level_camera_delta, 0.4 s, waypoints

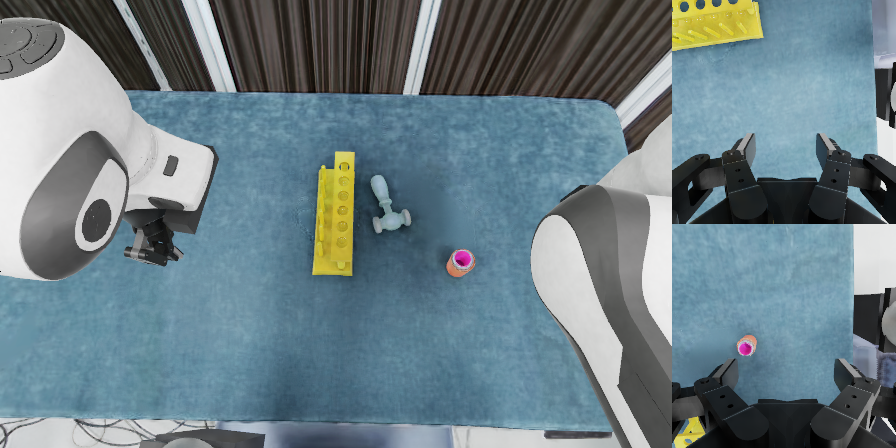R 274 546 166, 0 100 -2, -12 -2 -99, 85. L -216 551 224, 1 100 0, -17 0 -98, 55. Camera 859, -1 92 39, 100 1 0

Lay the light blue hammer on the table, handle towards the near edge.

L556529534494523502495
